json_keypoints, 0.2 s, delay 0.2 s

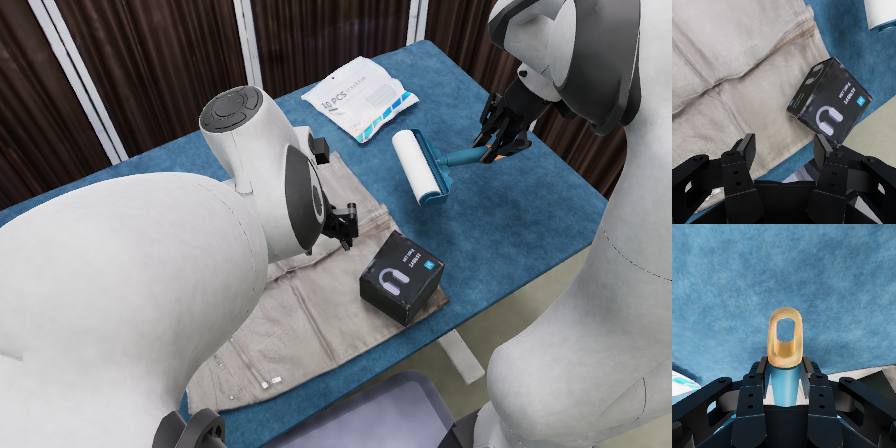R 449 -466 133, 8 40 -91, -98 21 1, 28. L 349 -87 205, -2 -30 -96, -44 -85 27, 52. Camera -53 94 903, 51 -25 -83, -44 -90 0
{"right": {"points": [439.8, -514.2, 242.5, 472.9, -471.3, 132.7, 425.8, -461.3, 133.0]}, "left": {"points": [351.4, -51.2, 320.0, 333.4, -117.5, 215.2, 365.2, -56.0, 195.6]}}

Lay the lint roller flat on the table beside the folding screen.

{"right": {"points": [461.1, -579.1, 230.3, 473.7, -529.0, 121.5, 453.4, -527.8, 121.5]}, "left": {"points": [317.3, -53.8, 307.4, 301.7, -116.9, 200.2, 345.6, -61.3, 185.5]}}
